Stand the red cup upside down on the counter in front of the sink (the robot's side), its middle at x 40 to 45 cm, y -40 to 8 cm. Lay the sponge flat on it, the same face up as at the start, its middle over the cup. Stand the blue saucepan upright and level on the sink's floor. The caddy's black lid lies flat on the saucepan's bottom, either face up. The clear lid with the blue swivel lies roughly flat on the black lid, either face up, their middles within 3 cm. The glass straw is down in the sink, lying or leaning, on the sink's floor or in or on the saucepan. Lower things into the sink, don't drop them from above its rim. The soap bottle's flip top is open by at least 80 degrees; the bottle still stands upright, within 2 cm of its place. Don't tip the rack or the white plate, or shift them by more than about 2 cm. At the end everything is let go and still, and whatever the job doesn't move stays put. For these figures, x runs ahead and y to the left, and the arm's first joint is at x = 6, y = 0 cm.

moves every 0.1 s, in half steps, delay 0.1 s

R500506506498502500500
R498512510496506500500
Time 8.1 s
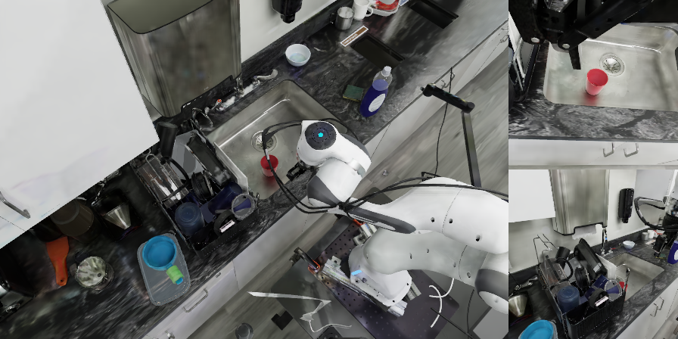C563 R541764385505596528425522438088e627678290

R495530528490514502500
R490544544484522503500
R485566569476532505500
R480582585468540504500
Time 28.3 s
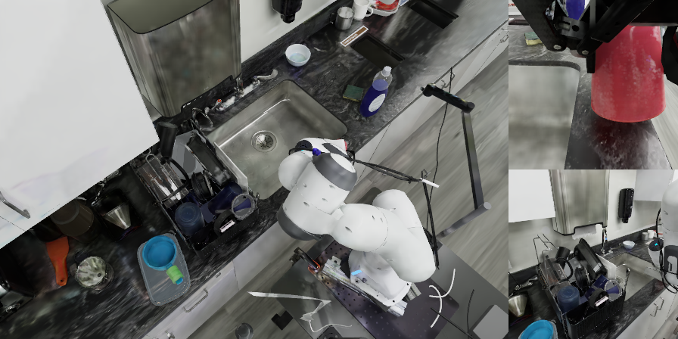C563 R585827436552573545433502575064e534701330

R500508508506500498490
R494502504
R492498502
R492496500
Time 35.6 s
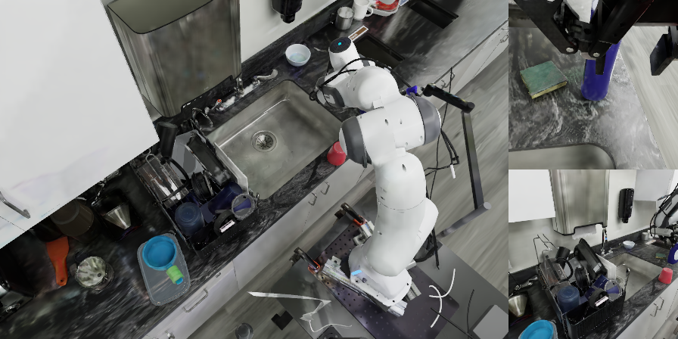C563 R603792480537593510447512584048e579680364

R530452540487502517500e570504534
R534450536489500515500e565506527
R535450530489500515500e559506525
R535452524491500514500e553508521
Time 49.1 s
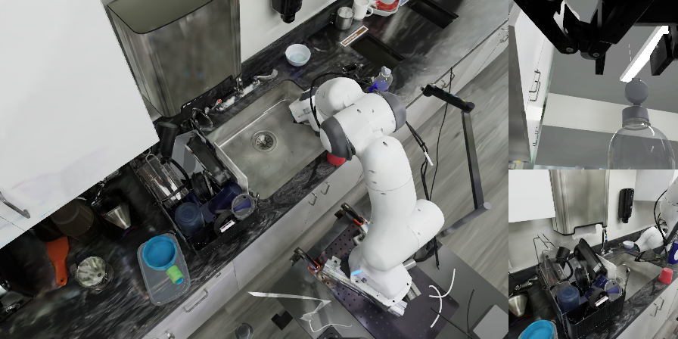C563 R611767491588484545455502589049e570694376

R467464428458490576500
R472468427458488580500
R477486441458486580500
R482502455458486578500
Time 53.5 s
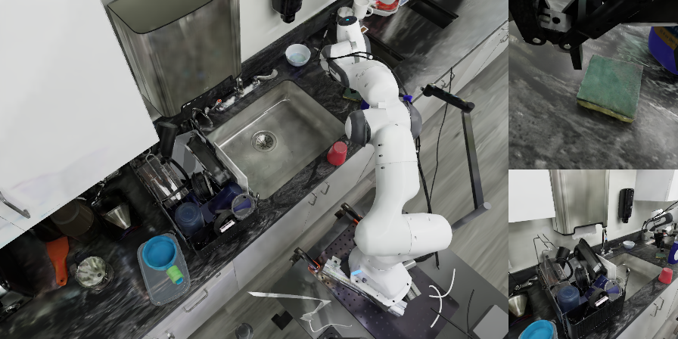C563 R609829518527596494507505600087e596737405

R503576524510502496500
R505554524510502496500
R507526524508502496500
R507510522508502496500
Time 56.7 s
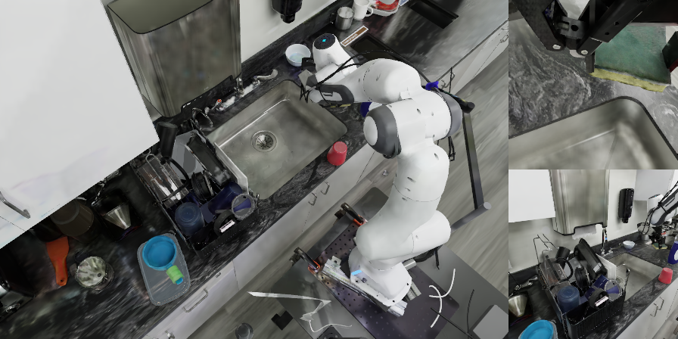C563 R579799471528595511464500593065e591678365

R507532278498466502490
R510524296500468500490
R512526338500476500490
R512530374502482500490
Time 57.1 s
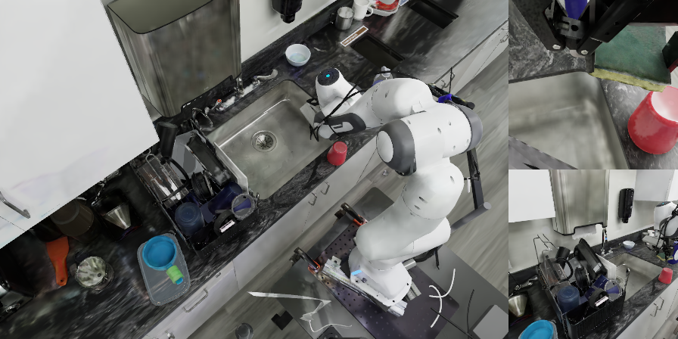C563 R580806446526596513451501587065e594671353

R508540412502490502490
R507550440502494502490
R508548458
R507544472
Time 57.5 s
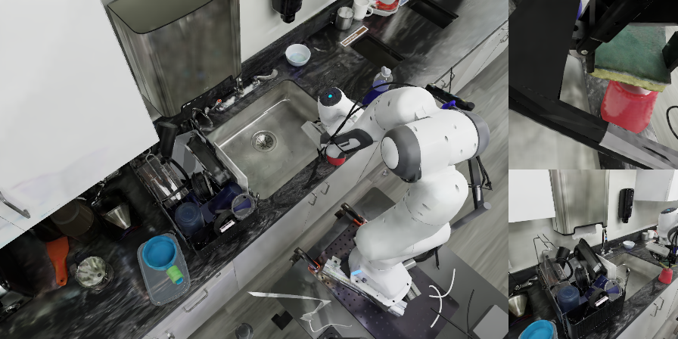C563 R580813438525596515448500585065e594670350

R507530478
R505516480
R505506482
R505498484
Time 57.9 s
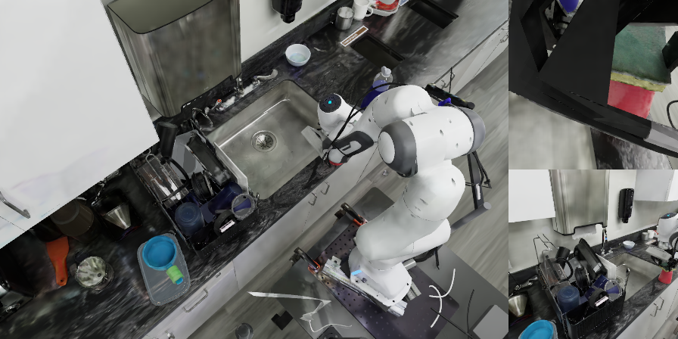C563 R580817437525596515448501585065e594671353

R505496484
R505496484
R505496484
R505496484
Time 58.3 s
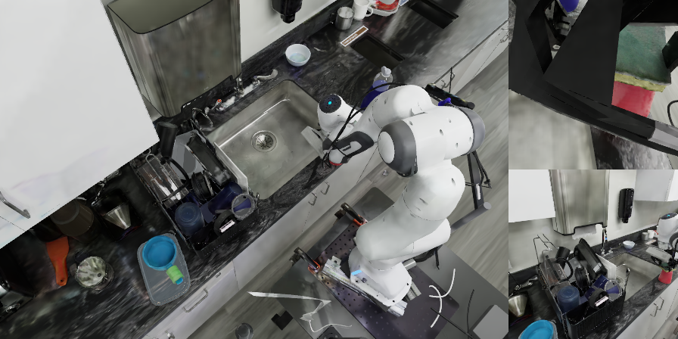C563 R580818437525596515447500585065e594671353

R505494488
R502492492
R500492496
R500494498
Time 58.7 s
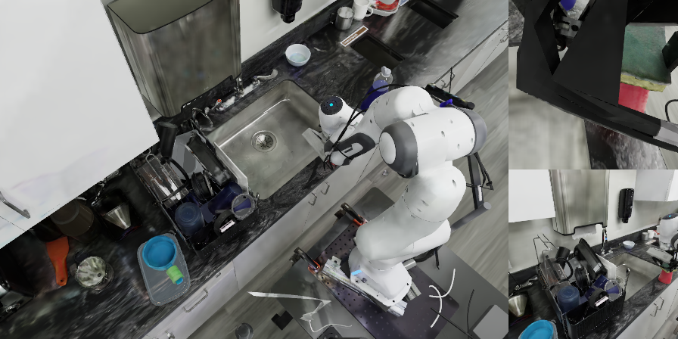C563 R581817436525596515447500585065e594671352

hold
hold
hold
hold
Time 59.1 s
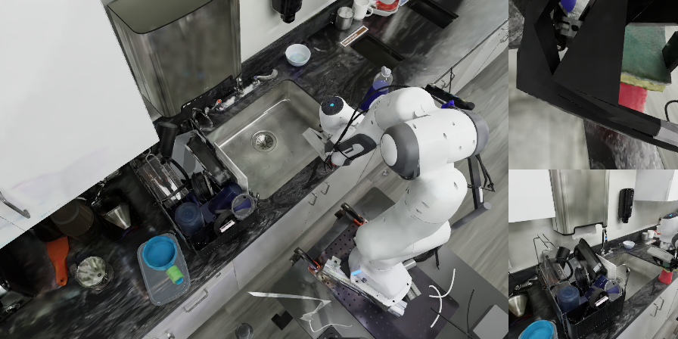C563 R581816435524596516447500585065e595671351

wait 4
R500502502498500500524
R500502502498500500524
R500502502498500498524
R500502502498500498517
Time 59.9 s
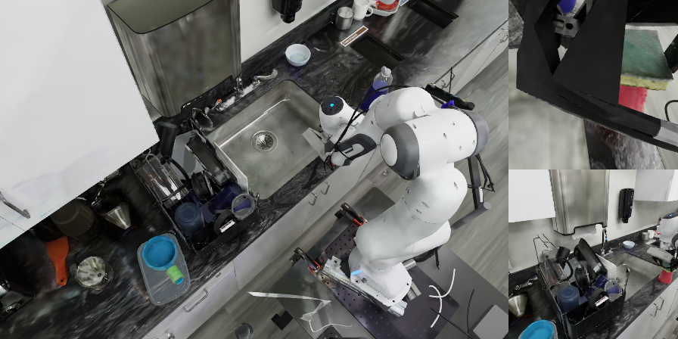C563 R581816435524596516447500585081e595671351

R500490502498500498508
R500480502
R496452498
R492422492
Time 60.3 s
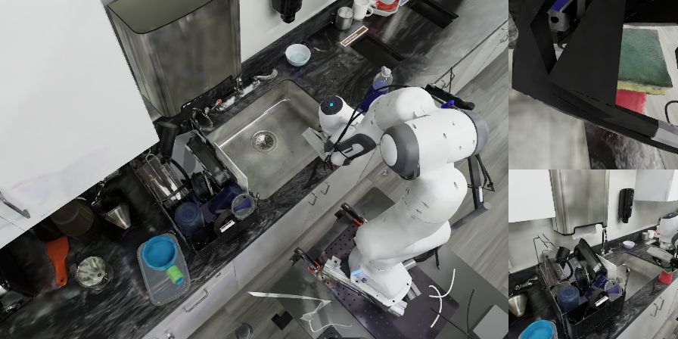C563 R581816436525596515447500585089e595670348

R464396464498488500500
R437380437496476502500
R409376403494466502495
R392380377492462502495
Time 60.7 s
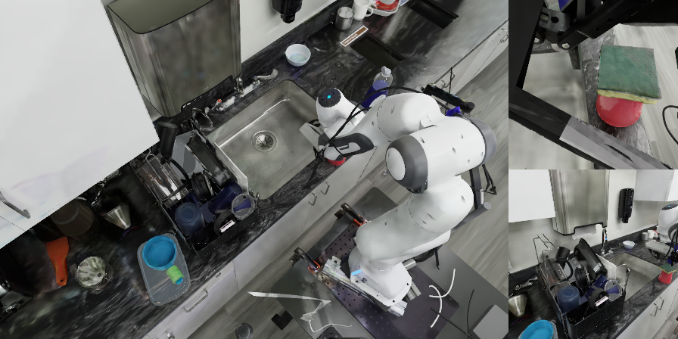C563 R573802432523596516440502580088e596668337

R385384364492458502493
R383388360492456502500
R387390362492456504495
R386392366490456504500
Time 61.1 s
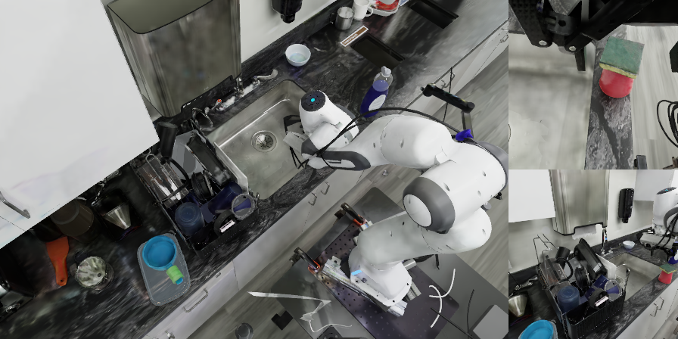C563 R554787415521596517425505566080e600666319

R388394368490456505500
R386396372490456505500
R380402376488456505495
R378408378488456503495
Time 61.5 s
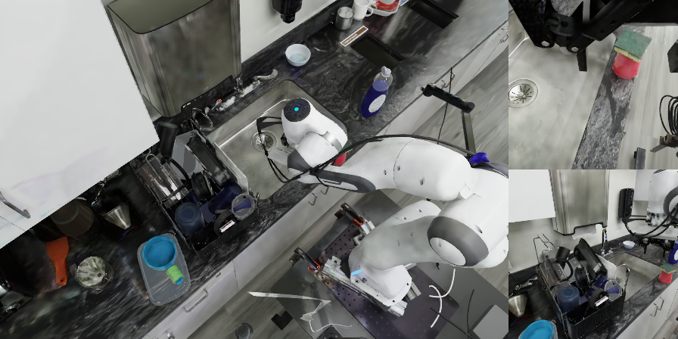C563 R537772397516597518412506548077e607668307

R374422380486456503494
R372434382486456503500
R370450383484456503495
R368460383484456503500
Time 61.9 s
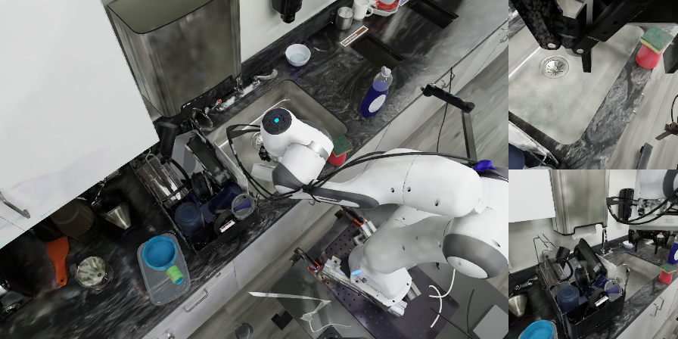C563 R519762381511598518404506527071e609668305

R365476385482456501495
R363486387482456499500
R361500387482456499500
R359508387482458499500
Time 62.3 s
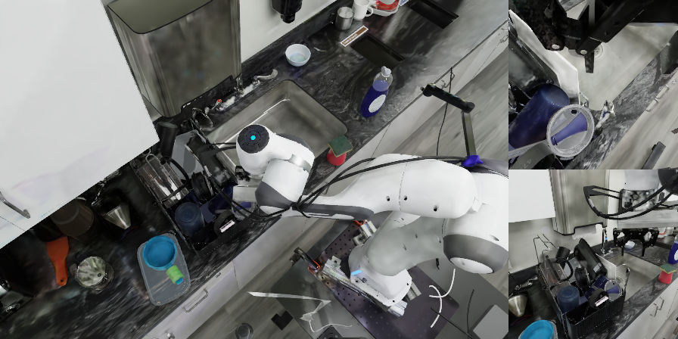C563 R501759365507598517400506505066e605667309

R357520387480458499500
R353528389480456499500
R349540390482456501500
R345548392482456501500
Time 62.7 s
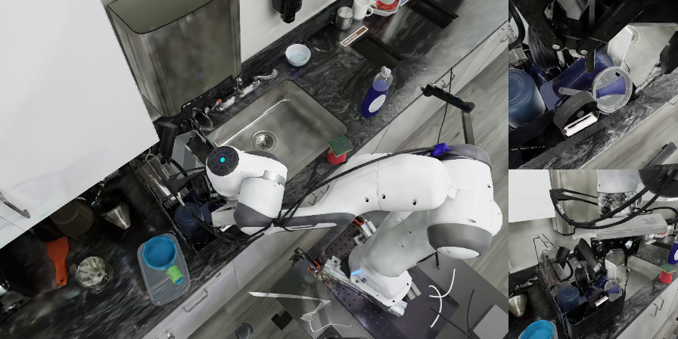C563 R483762348505599512402507483066e594667317

R345560396484456501500
R343566400486456501500
R341578402488456501500
R341586400488456501500
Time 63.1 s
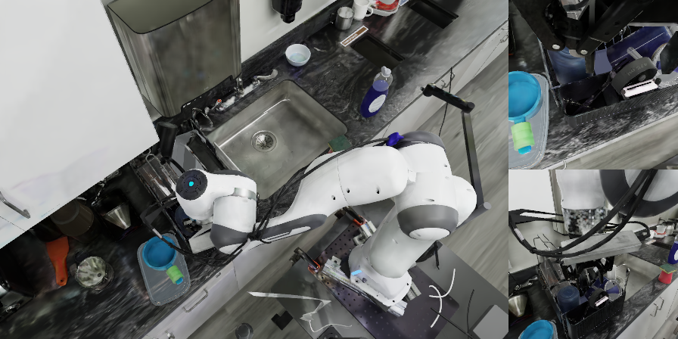C563 R464771333502600508407505462066e577670326

R345592404488458501500
R350594407488460501500
R370584421488466499500
R385572432490470500500
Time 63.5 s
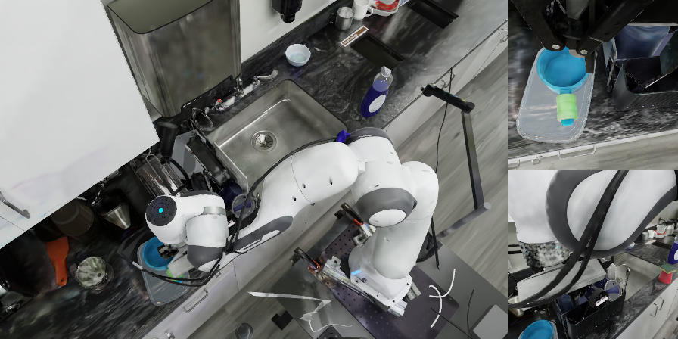C563 R445783320501600503417502444066e559678333

R412552452492478500500
R434536465496484500500
R459520478498490500500
R475510487500494500500
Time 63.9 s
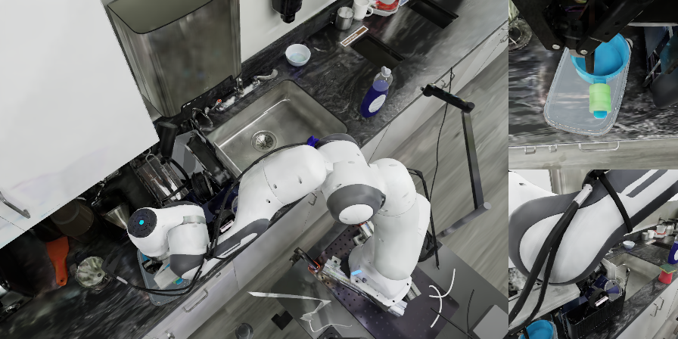C563 R435789314500600499422500438066e549686336

R486504491
R492502494
R494504494
R496506494
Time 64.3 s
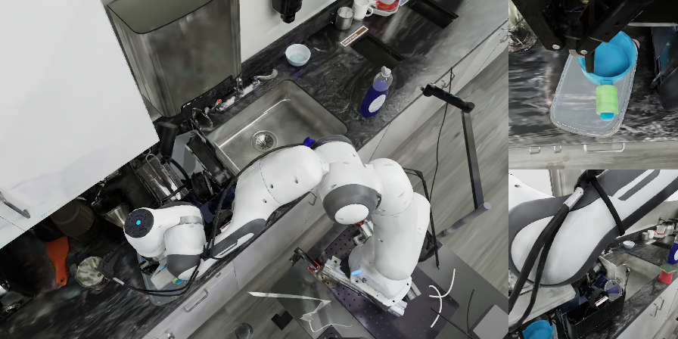C563 R434789314499600499422499437066e547687336

R498506496
R498506498
R498504502
R498502504
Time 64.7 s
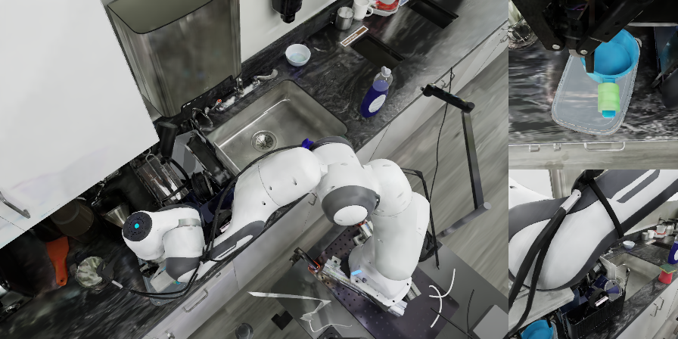C563 R434790313500600499423500436066e546688336

R500500504
hold
hold
hold
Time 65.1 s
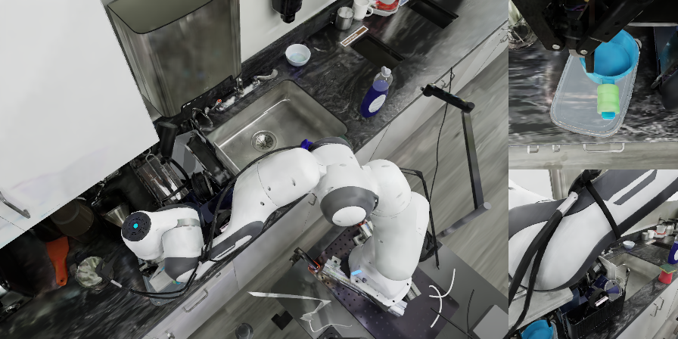C563 R433790313500600500423500436066e546688336

hold
R502512500
R500524500
R496560502
R492594502
R486630501
R482652499
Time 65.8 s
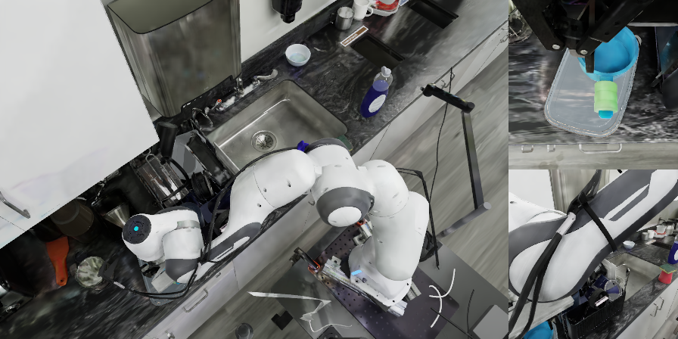C563 R433799314502600501424502435066e542692337

R484652497498506504500
R484638495498506504500
R486614493498506506500
R484592491498506506500
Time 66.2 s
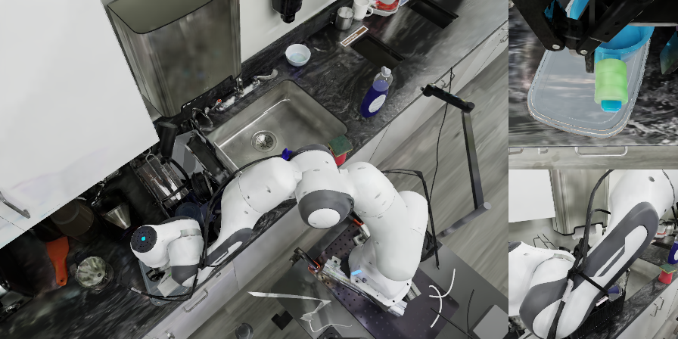C563 R433821315503600501424503435066e536700338

R484568491498506506500
R484552493498506506500
R484530493498506506460
R484516493498506506460
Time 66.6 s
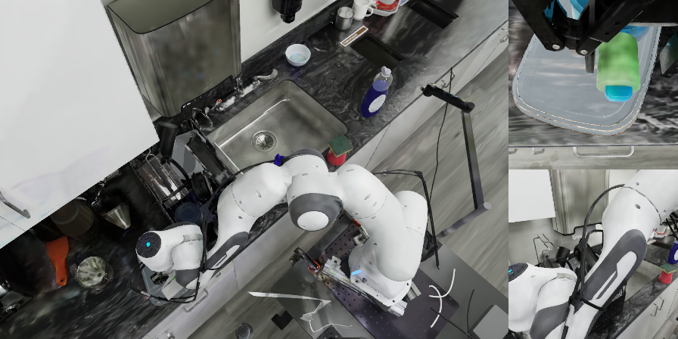C563 R433831315503600501424503435063e532705339

R484506493498506506460
R486502493500506508460
R488502493500504506460
R490502494500504506461
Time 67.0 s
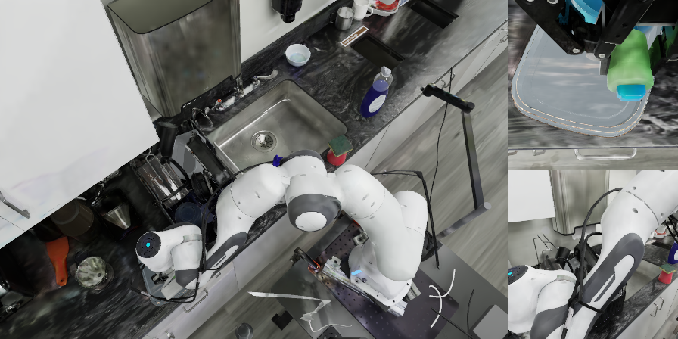C563 R432831315503600500423502436040e532707339

R494502494498504504461
R496502496498504504461
R496488496
R496476496
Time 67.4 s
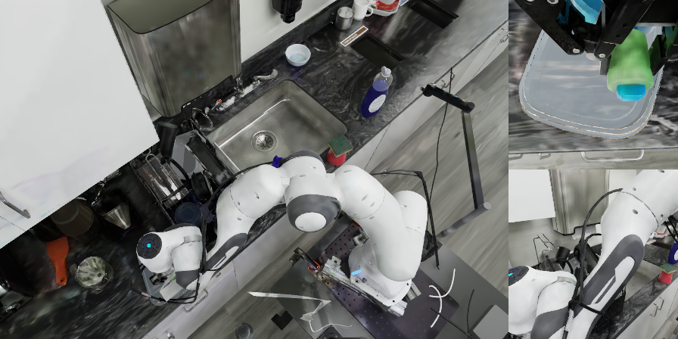C563 R431831314500600500422500437040e532707338

R492438492
R487402485
R491352484
R499316484
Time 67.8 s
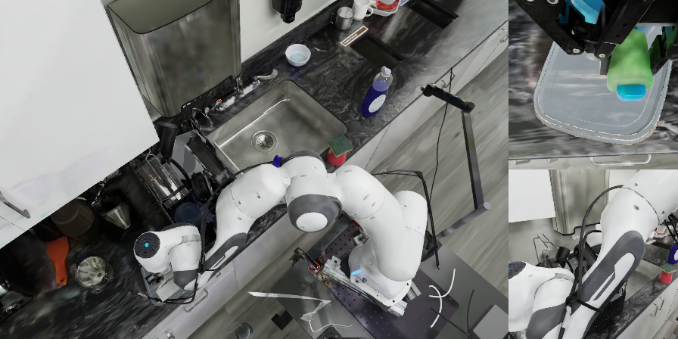C563 R427824312498600500422498437040e533704338

R521292485500504494490
R541284486498508492490
R563288487498510492490
R579294488496514492490
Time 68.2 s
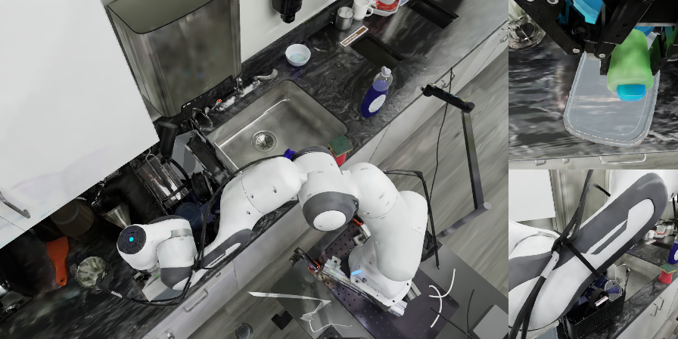C563 R426794310497600501420498440040e541694335

R590306492496516492490
R600318499496516492490
R615344516498518492490
R627366528498518492490
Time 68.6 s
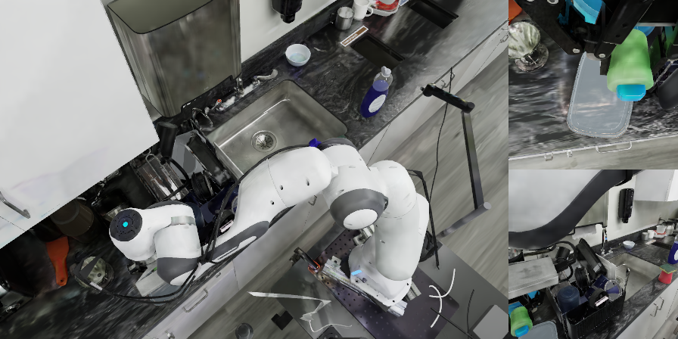C563 R434766309497600500415498447040e553682332

R640394549498518494490
R649414561498516494490
R662434576498516494490
R672448587500514494490
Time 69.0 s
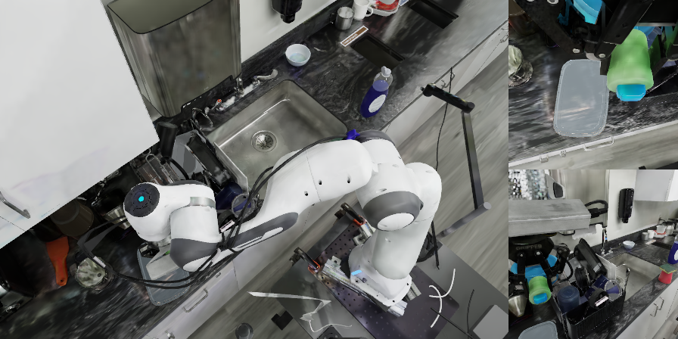C563 R448751317498600499410498456040e569673328

R676462595500514494490
R677472599500512494490
R664484588500510496490
R646492575500508496490
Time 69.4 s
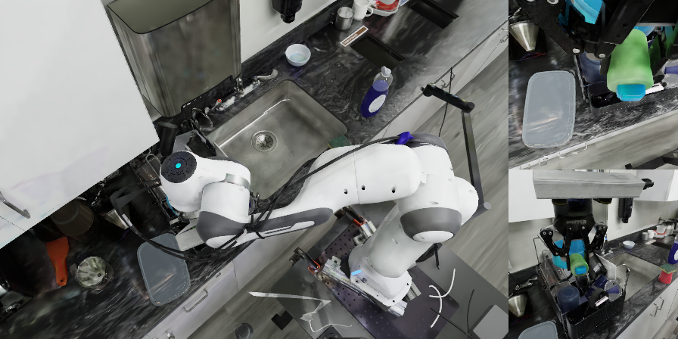C563 R467745332499600500407499464040e586667321

R616498550
R591502529498502498490
R562504507
R542504496
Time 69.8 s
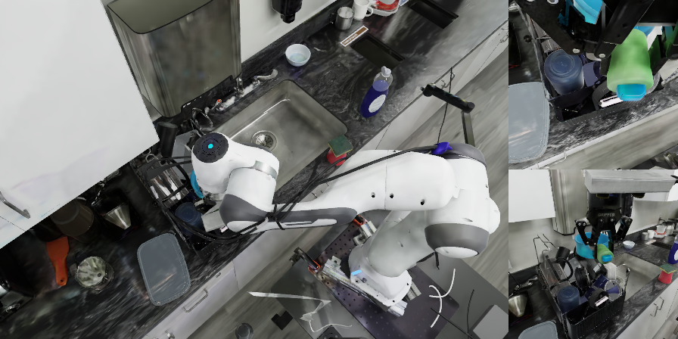C563 R479745340499600502405500468040e597666315

R528502491494496498490
R520502491494496498490
R518502493494496498490
R518500495
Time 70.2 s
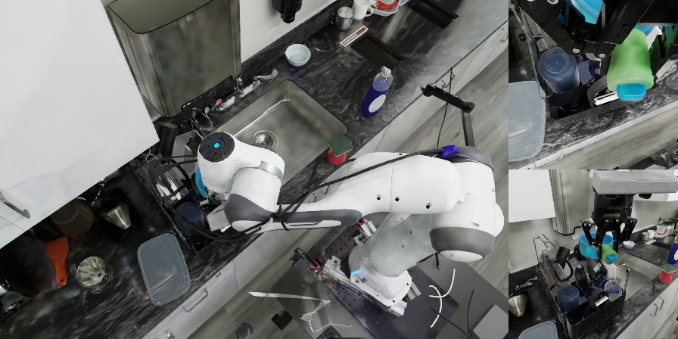C563 R481745340499600501405500468040e599667313

R514498495
R510498495
R504498494
hold
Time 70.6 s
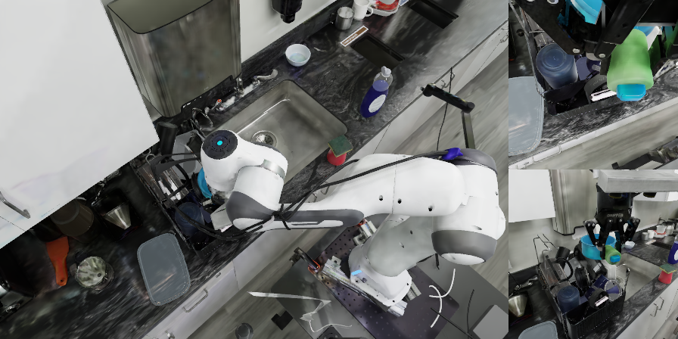C563 R483745339500600500406500466040e600667312

hold
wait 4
R506500506
R513502513
R536502534500504500490
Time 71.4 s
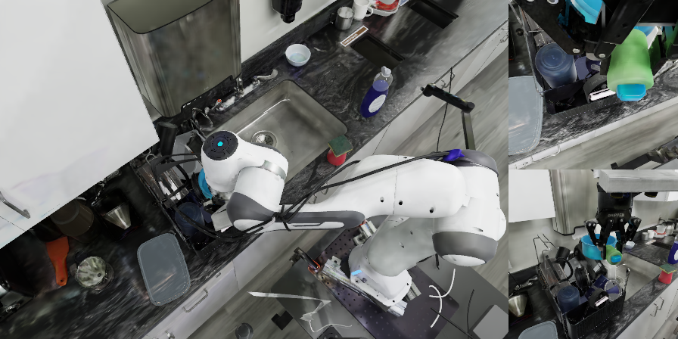C563 R483745340501600500406501467040e600667311

R557504553500506502490
R586508578500510502490
R607514595500514502490
R615526606502516502490
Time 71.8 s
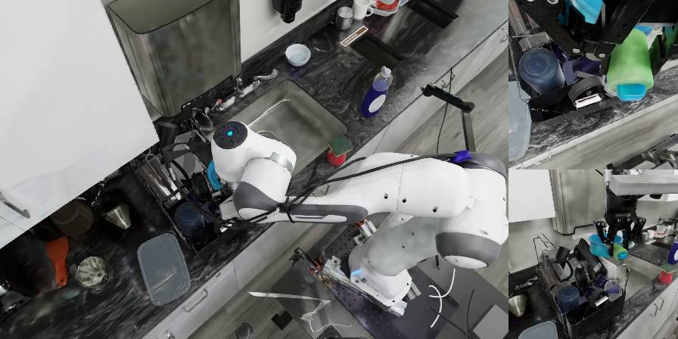C563 R492747350502600499404501471040e604667309

R615536606502516504490
R603552605502516504490
R589564605504516504490
R573578606504514504490
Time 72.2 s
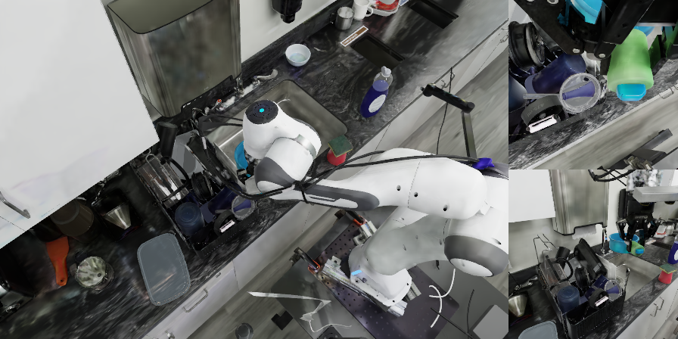C563 R509753365502600497402501480040e609668306

R563590607506514504490
R549602609508514502490
R539612608508514500490
R523626605506512500490
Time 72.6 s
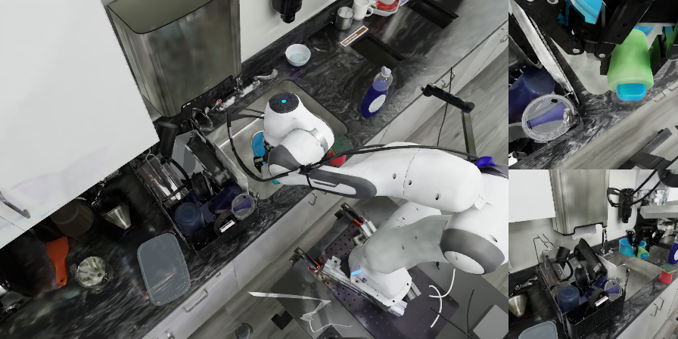C563 R518766380500600498401500490040e607668309

R513638605504512498490
R499652604504512498490
R489664604502512498490
R481674601502514498490
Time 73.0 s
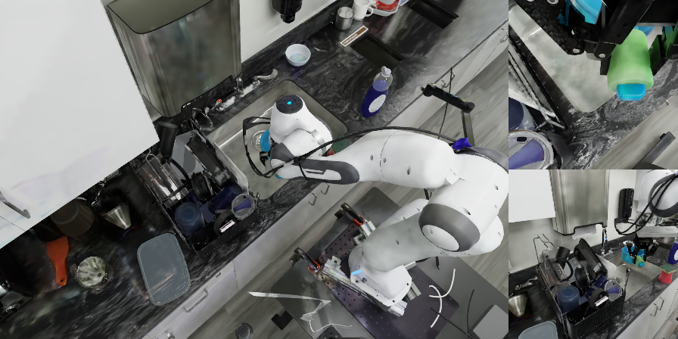C563 R521785394499600499400499497040e598667321

R475680599502516498490
R469682601502516496490
R465682602502516496490
R461686602502516498490
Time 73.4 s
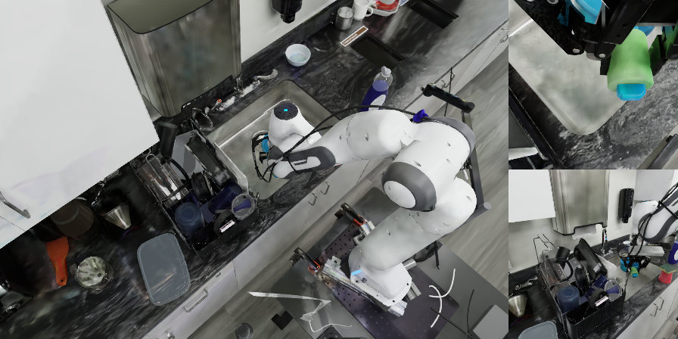C563 R520810406499600499400500506040e585670342

R461690600502516498490
R466696586502514498490
R468702571502510498490
R474698549
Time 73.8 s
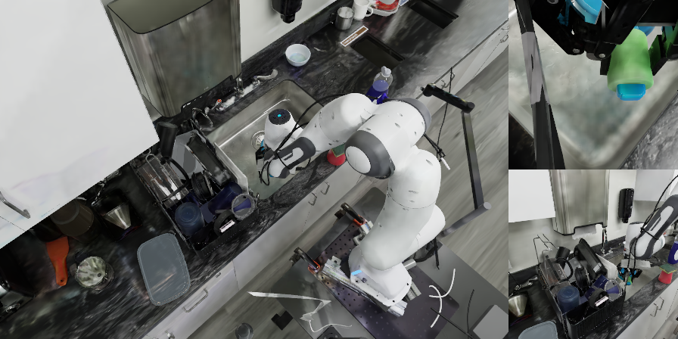C563 R518835418499600498401499514040e572683363

R476692531
R479664517
R479638511
R482602509506496496490
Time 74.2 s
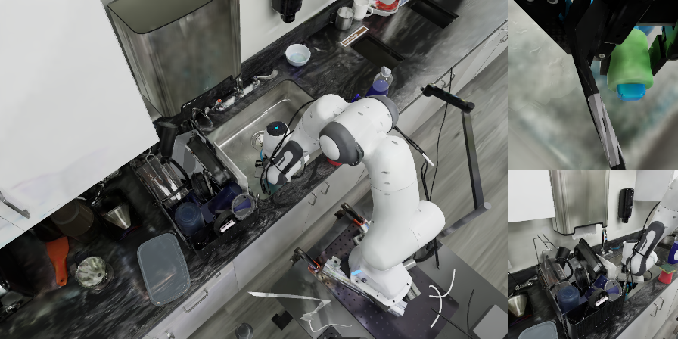C563 R517858420499600497401499516040e563698377

R482574509506496496490
R486546507506496496490
R488528507506496498490
R492518506506496498490
